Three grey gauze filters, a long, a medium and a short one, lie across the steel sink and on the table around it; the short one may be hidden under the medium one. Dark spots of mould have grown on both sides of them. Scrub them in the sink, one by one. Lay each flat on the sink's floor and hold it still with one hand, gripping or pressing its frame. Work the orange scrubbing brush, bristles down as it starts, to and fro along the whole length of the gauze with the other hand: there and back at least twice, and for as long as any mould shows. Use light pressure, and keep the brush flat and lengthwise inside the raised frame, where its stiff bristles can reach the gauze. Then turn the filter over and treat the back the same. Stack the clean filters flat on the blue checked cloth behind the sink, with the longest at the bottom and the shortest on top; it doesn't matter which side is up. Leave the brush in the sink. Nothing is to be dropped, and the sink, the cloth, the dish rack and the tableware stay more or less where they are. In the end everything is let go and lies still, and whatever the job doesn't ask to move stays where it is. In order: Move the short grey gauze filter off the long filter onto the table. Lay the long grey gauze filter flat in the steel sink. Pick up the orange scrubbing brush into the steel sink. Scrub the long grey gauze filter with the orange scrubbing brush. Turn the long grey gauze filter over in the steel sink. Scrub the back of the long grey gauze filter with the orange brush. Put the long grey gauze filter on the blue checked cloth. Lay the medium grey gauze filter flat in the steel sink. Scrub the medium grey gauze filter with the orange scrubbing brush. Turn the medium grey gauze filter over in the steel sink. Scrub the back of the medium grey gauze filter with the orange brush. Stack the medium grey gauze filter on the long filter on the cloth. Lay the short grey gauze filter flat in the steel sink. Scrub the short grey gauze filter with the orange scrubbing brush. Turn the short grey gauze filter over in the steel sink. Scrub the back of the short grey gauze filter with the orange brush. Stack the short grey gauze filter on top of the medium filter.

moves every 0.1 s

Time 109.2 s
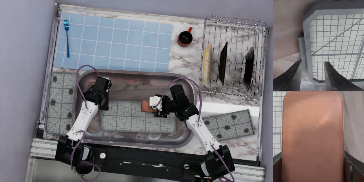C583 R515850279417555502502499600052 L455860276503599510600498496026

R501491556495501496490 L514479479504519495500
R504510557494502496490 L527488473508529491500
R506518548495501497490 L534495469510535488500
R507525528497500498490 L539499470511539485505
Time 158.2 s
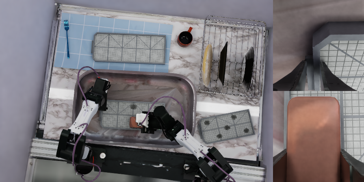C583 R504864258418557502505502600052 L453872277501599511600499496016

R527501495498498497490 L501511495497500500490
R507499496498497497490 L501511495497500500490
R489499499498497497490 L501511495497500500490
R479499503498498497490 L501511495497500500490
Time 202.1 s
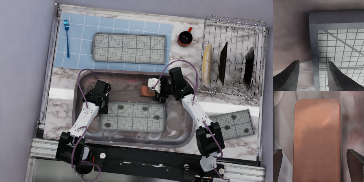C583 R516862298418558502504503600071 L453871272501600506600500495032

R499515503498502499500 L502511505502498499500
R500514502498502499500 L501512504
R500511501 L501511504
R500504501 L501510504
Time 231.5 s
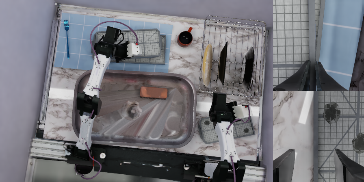C583 R615856270568572516522501402043 L491852339570571503508497400007

L502492499
L501493501
L501494501
L500496501
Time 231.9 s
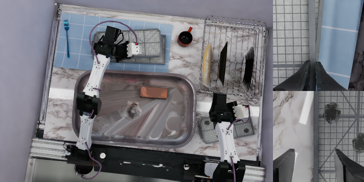C583 R615856270568571516522501402043 L491850339571570503507497400007

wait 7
R501511499499501501500 L500510502
R503521498 L501520503
R503528498 L501530504
R503531501 L501530505
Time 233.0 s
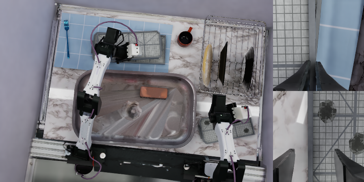C583 R615860268568572515522499402043 L491857338571571501507494400007

R502526505 L503522507504500500493
R502523507 L502515507505500499493
R502520507 L502512506505500500493
R501519505 L501508504504500500493
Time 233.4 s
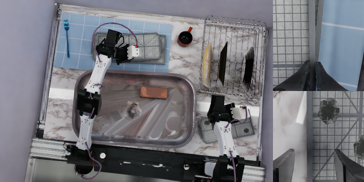C583 R616866268568572515522499402043 L491863339571571501507495400007

R501517504 L502502504504500500493
R501516504 L501502502503499500493
R501515504 L500504500
R501516503 L500506499
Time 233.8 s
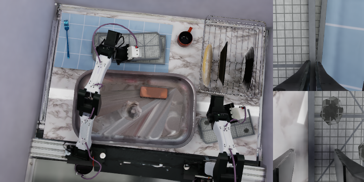C583 R616868269568572515522500402043 L491864340571570503507497400007

R501517502 L500507499
R501515502 L500506499
R501512502 L500505499
R501509502 L500505498
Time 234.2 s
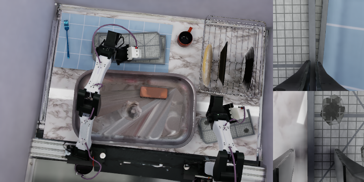C583 R616870269568572516522500403043 L491865340572570504507499400007

R501508502 L500505498
R501508501 L499505498
R501508500 L499504498
R501508500 L499504498
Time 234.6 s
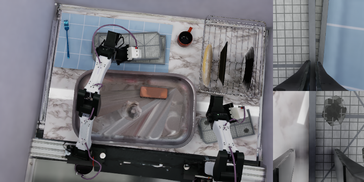C583 R616870269568571516523500403043 L491865340572570505507499400007

R500508500 L499504498
R500508500 L499504498
R500508500 L499503498
R500508500 L498503498
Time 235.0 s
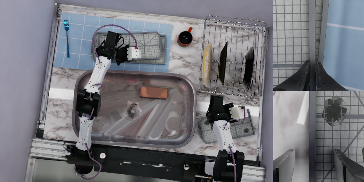C583 R616870269568571516523500403043 L491865340572569505507500400007

R500508500 L498503499
R500508500 L498503498
R500507500 L499503498
R500508500 L499503498
R500508500 L498503498
R500508500 L498503499
R500508500 L498503498
R500508500 L499503498
R500508500 L499502498
R500508500 L498502498
R500508500 L498503499
R500508500 L498502499
R500508500 L499502498
R500508500 L499502499
R500508500 L499502499
R500508500500502501460 L499499500500500501523
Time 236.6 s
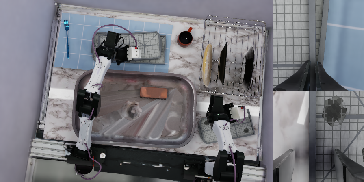C583 R616870269569571516523500403036 L491865340572570505508499400007

R500508500500502501460 L500497500500500501523
R499508500501501502470 L500494501500501500521
R497508500501501503494 L501493505503502500500
R497508500500501503494 L501490506504502499500
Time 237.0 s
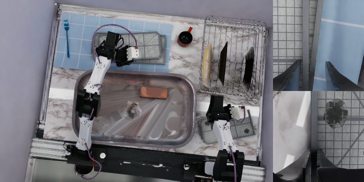C583 R617870269569570515523499403007 L490865338569572503510495401028

R497508500501501503494 L504487507504503498500
R497508500501501503494 L505482507505503497500
R497508500501501503494 L506478508505503497500
R497493500500501503494 L508466509509504496500
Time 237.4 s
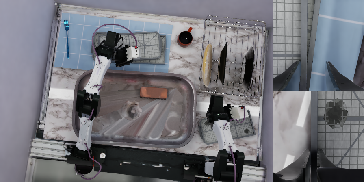C583 R617870269570570515523499403007 L489864337568573503511494401028

R497478500501501503494 L508452510512504495500
R497457500500501503494 L506442508515503496500
R497436502501501503494 L504432506517502496500
R499419502503501501494 L496431497515496498500
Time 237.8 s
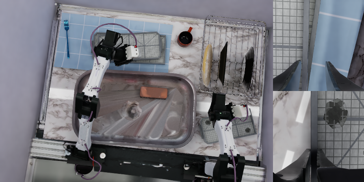C583 R616861271567572516523500403007 L487855337566575507513498401028

R500416497 L488438487511491499500
R494423488498498500494 L474457472503482503494
R489429482496495500494 L465471467498474505494
R476441477495486500494 L458480464496469507491
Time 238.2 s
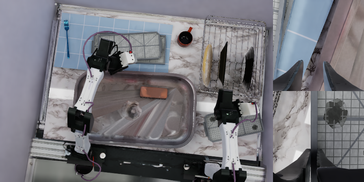C583 R616839273567571520524504403007 L478845322557581514532494405023

R465448473496478500494 L454481466495466508495
R450462470496468500494 L451481467495464509492
R444471470497462500494 L450482466495464509495
R441483469497459499494 L449486460492463510492
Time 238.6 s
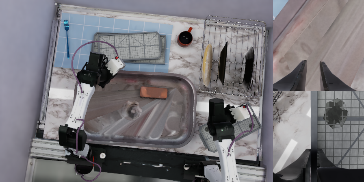C583 R601828267558571539552505415007 L462841306539590522565490425015

R441494468496457498494 L448488456490464510495
R441499470495457498494 L447489454489463510494
R441498474496458498494 L447491452488464510500
R442498478497458498494 L447492450487464510500
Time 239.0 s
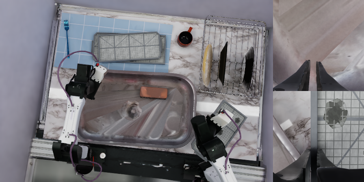C583 R581827259535572560584504446007 L445839290519596520590492457008

R442498480498459498494 L448492449486465511500
R442499483499459498494 L454494454488469509492
R441497487500459499494 L461495459489473508492
R439496492501458500494 L477496476494484505500
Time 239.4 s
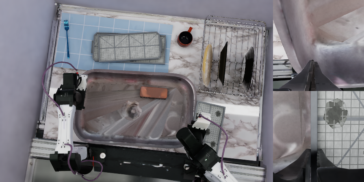C583 R562828254509574567599501485007 L431837274503600509600498492000

R436494495502458501494 L489497490498493502500
R433494498502457502494 L498498501
R429495499502455502494 L501499506502502499500
R427494501502454503494 L502498507503503498500
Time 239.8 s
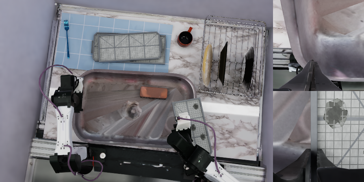C583 R544829252483576563597500525007 L429837271500600506600500498000

R424491501503453504494 L502498508503503498500
R421487502504452505494 L502498508503503498500
R418482503505452507494 L501498508503503499500
R416476504505451509494 L501498508503503499500
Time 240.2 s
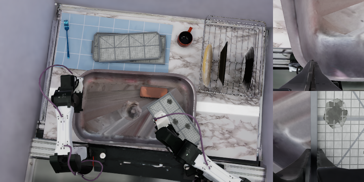C583 R525833252461579548578501562007 L429837271500600506600500497000

R415474503505451511494 L501498508503503499500
R416474501505450511494 L501498507503502499500
R417476499505450511494 L502498506503501499500
R421483497505452511494 L501499504
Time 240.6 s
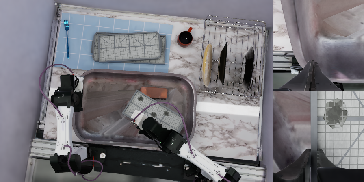C583 R504834254444579525546504589007 L429836272501600508600500495000

R425490495505454511494 L501500502
R439504493504461510494
R450514492504468510494
R465524493504478510494
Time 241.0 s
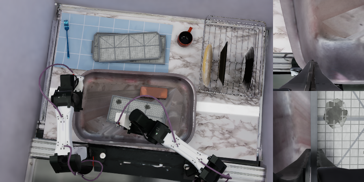C583 R490842254438578505516507599007 L429836273501600509600499495000

R474530494505485510494
R481534494504490509494
R482532496504492509494
R479523498504494510494
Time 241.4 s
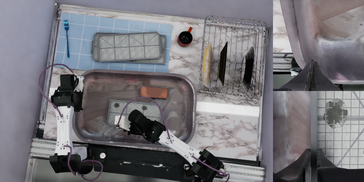C583 R490858252438578500509507599007 L429836273501600509600499495000

R479517500505495511494
R479503500504495510494
R480494500504495510494
R481486499504495509494
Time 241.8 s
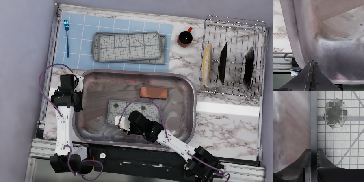C583 R488864253436576501509506599007 L429836273501600509600499495000

R483485498503495508494
R486487496502495507494
R487488495502495506494
R489488496501496505494
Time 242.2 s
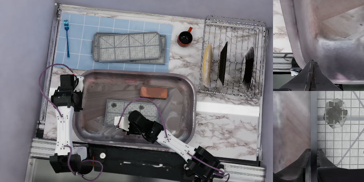C583 R486863253433574501506505600007 L429836273501600509600499495000

R491490497501497504494
R495491499501498503494
R496492501
R498493502
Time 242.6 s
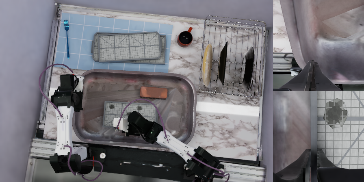C583 R485862251432573499504505600007 L429836273501600509600499495000

R498494502
R498494502
R498494502
R498494502
R499494502
R499495502
R500497501
